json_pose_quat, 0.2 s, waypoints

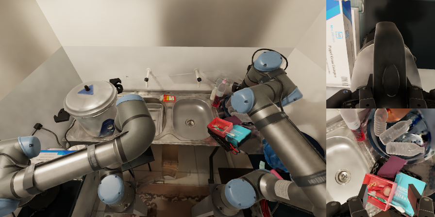R 429 -372 415, 37 -21 -91, -50 -86 0, 58. L 2 686 298, -2 24 -97, -100 -7 0, 38. Camera -129 42 951, 65 3 -76, 3 -100 -1
{"right": {"position": [0.429, -0.372, 0.415], "rotation": [0.055, 0.942, -0.255, 0.210], "gripper": 0.058}, "left": {"position": [0.002, 0.686, 0.298], "rotation": [0.083, -0.726, 0.676, 0.090], "gripper": 0.038}}

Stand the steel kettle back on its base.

{"right": {"rotation": [0.055, 0.942, -0.255, 0.209]}, "left": {"position": [0.003, 0.689, 0.251], "rotation": [0.082, -0.727, 0.676, 0.088], "gripper": 0.000}}
